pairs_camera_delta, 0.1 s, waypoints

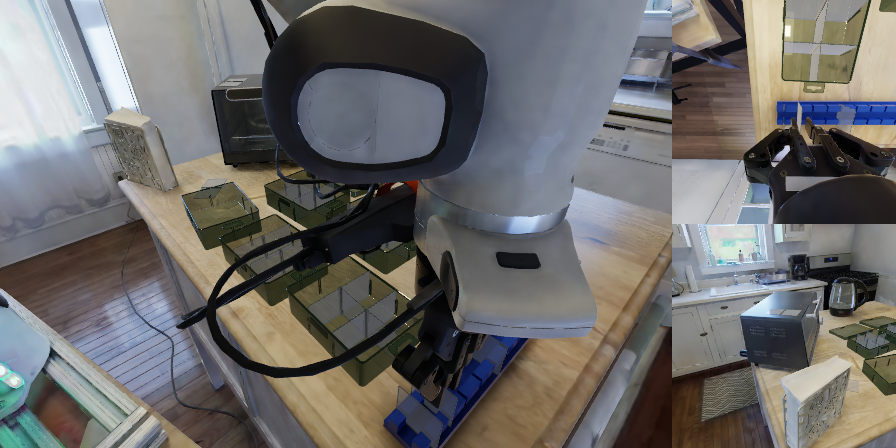R 101 155 340, 1 84 54, 75 -37 55, 22. Camera 384, -4 -84 -54

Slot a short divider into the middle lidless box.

position x=+1 y=+9 z=+6 rotation rx=-0.3 ry=+0.5 rz=-1.2 grip=+1
